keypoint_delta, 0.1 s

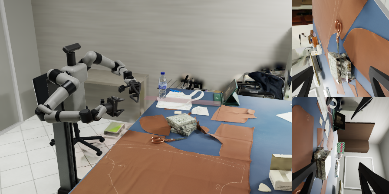R -139 619 1557, 77 8 64, 6 -100 4, 64. L -54 628 1721, 29 47 -83, -15 88 45, 80. Base. Camera 793, 0 34 94, 100 0 0

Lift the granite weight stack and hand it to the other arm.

R500500500500496501500505500 L500500500500504502501496498 B508495504
